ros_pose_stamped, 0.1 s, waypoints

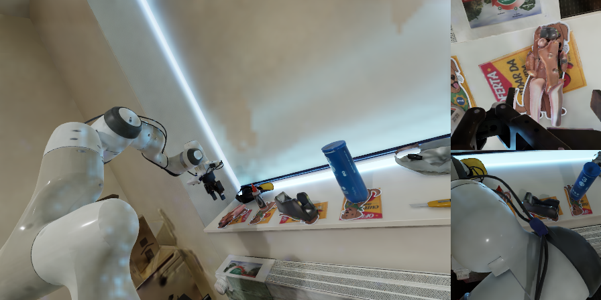R 563 392 134, -1 0 -100, 7 100 0, 82. Camera 44 -459 400, 64 77 -4, 67 -59 -45
pose: {position: {x: 0.5627, y: 0.3919, z: 0.1340}, orientation: {x: -0.037, y: -0.999, z: 0.000, w: 0.003}}
gripper: {position: 0.0818}

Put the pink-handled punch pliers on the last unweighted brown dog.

finished: true
